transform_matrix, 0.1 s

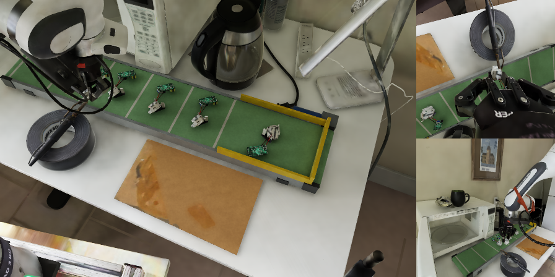R 430 -8 121, -3 19 -98, 47 87 15, 31. Camera -52 -413 818, 51 12 -85, 23 -97 0
matrix: -0.881 0.472 -0.026 0.430 0.459 0.868 0.188 -0.008 0.111 0.154 -0.982 0.121; gripper: 0.031

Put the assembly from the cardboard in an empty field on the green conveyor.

matrix: -0.862 0.505 -0.039 0.456 0.488 0.849 0.202 0.024 0.136 0.155 -0.979 0.124; gripper: 0.000
